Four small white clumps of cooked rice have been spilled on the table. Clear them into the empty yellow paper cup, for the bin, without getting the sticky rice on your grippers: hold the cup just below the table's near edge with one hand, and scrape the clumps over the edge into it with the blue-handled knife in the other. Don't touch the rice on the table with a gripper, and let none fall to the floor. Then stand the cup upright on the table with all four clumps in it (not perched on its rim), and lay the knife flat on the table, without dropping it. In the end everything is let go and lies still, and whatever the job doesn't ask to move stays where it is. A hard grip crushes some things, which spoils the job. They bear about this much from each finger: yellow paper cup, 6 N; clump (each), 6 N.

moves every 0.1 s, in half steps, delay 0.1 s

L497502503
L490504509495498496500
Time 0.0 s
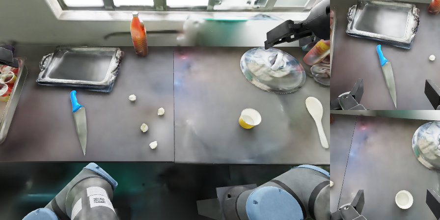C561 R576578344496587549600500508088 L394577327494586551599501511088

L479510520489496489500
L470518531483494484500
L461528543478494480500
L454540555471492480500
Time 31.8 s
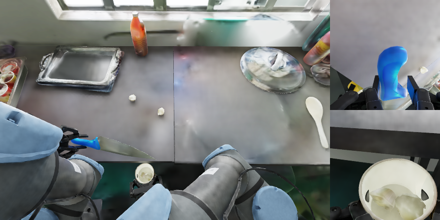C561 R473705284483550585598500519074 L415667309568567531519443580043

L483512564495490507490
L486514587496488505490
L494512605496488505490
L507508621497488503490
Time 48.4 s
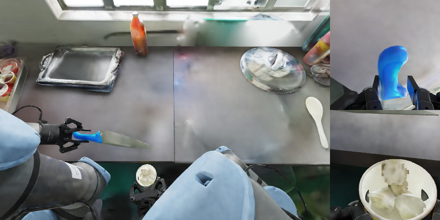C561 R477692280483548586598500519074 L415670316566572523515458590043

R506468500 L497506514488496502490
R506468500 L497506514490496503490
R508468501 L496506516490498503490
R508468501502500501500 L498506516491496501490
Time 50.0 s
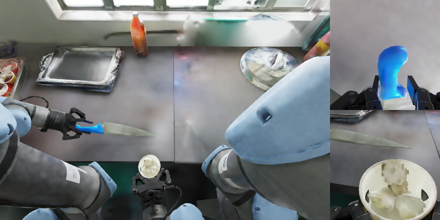C561 R481676288483546587598500519074 L413674326561578510508482598043

R507500535 L497506514491496501490
R508500533 L497506514490496503490
R508500533 L497506514490498503490
R508500533 L498506514491496501490
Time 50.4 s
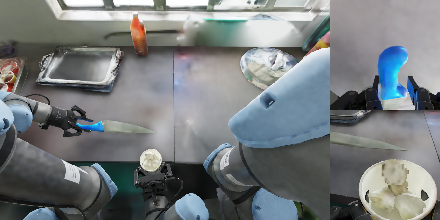C561 R483676294483546587598501519074 L412675329560580506505488599043

R507500535 L496506516491496501490
R507500535 L496506516489496500490
R508502533 L497506514488498502490
R507502531 L498506514491498501490
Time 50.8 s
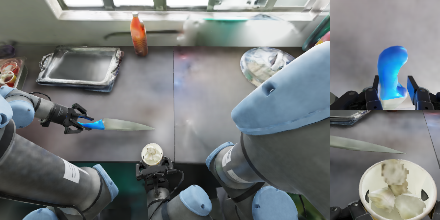C561 R483676299483546587598501519074 L412676332560580503504494600043

R506502522 L499504508493498501490
R506500522 L499504508
R506500522 L498506506496498500490
R507500525 L499508508
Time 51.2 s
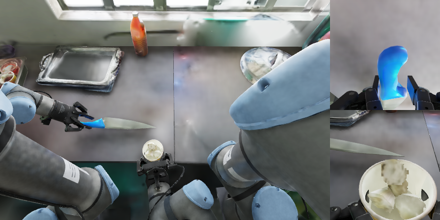C561 R484676303483546587598501519074 L412676333559580501503497600043

R504502521 L498508506496498500490
R505502519 L499508504
R505504519 L499508502
R505502515 L501508503
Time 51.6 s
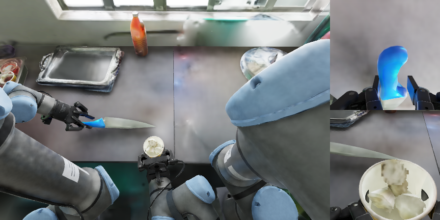C561 R485676307483546587598501519074 L411678334559581500502499600043

R506506513 L501510503
R504506512 L500510500
R504508512 L500510500
R502506512 L501508498
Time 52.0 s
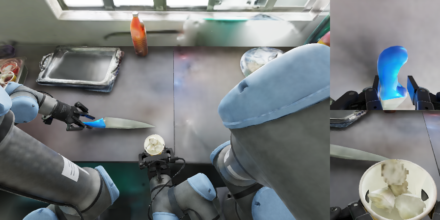C561 R485677309483546587598501519074 L411679334559581500502499600043

R503506510 L501508498
R503506508 L501506498
R504504506 L500504500
R504504506 L500504500
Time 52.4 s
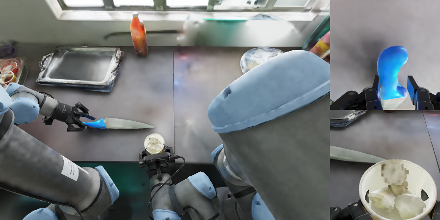C561 R485678310483546587598501519074 L411680334559581500502499600043

R502504505 L500504500
R502506505 L500506500
R502506505 L501506498
R502504505 L501506498
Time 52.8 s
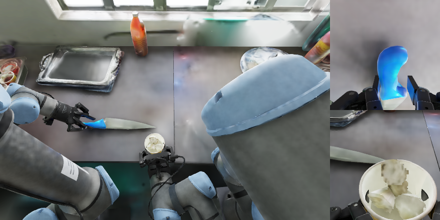C561 R485679310483546587598501519074 L411681334559581500502499600043

R502504505 L500504500
R502504505 L500504500
R502506505 L500504500
R504506506 L500504500
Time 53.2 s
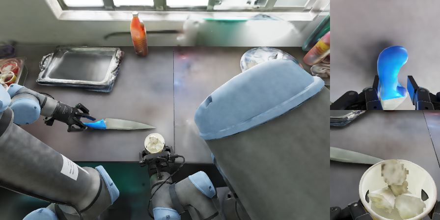C561 R485680311483546587598501519074 L411681334559581500502499600043

R504506506 L500504500
R504506506 L500504500
R502504505 L500504500
R503504503
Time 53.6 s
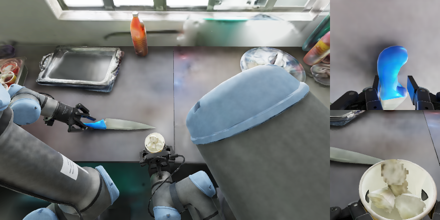C561 R485680311483546587598501519074 L411682334559581500502499600043

hold
hold
hold
hold
R502500501501500498514 L500500500500500500522
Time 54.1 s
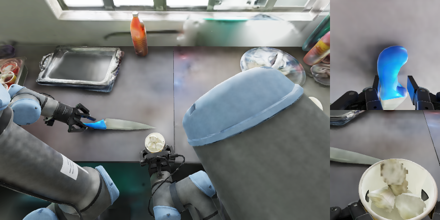C561 R486681312483546587598500519074 L411682334559581500502499600043

R500500500501500498514 L500500500500500500522
R500498500500500500514 L500500500500500500522
L500500500500500500512
R500496489 L500490500
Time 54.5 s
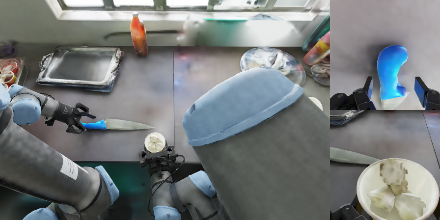C561 R486680312483546587598500519088 L411682334559581500502499600064

R505496478 L498480499
R506494470 L496472500
R505494467 L493470501
R504492469 L493470501
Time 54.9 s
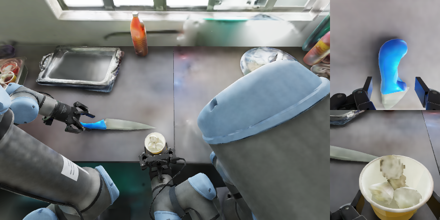C561 R487680308483546587598500519088 L411678334560580499502499600064

R505492467 L491470501
R502488473 L491470501
R502484475 L493470501
R499476480 L493470501
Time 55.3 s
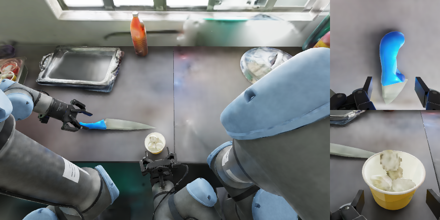C561 R488678303483546587598500519088 L410673334560580499502499600064

R501474481 L493470501
R500472483 L493470501
R502472484 L493468501
R500470483 L493470501
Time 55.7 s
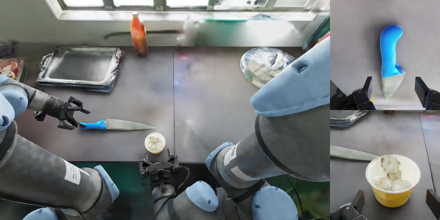C561 R488673300483546587598500519088 L409668334560580499502499600064

R500470483 L491470501
R500470483 L493470501
R502472486 L493470501
R500482489 L496480500
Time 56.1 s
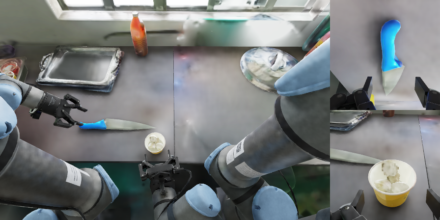C561 R489667297483546587598500519088 L408663334560580499502499600064

R498492495 L497490501
hold
hold
hold
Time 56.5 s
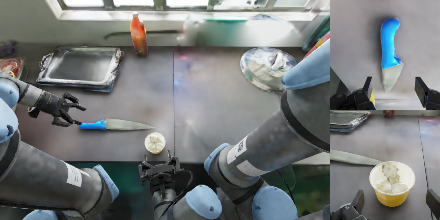C561 R489667297483546587598500519088 L408662334560580500502499600064

hold
hold
hold
hold
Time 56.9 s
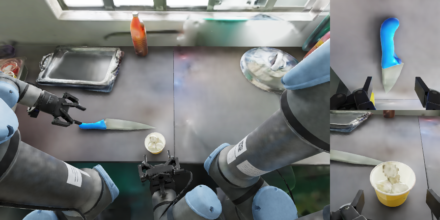C561 R488667297483546587598500519088 L408662334559580500502499600064

hold
hold
hold
hold
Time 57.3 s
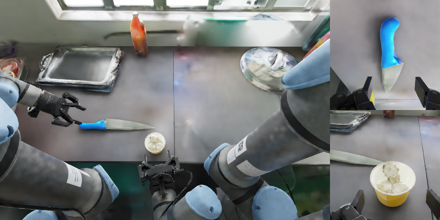C561 R488667297483546587598500519088 L408662334559580500502499600064

hold
hold
hold
hold
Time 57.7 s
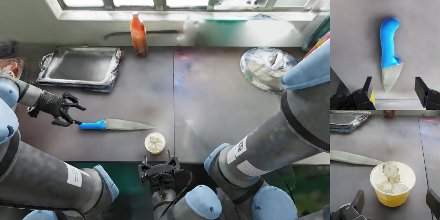C561 R488667297483546587598500519088 L408662334559580500502499600064

done
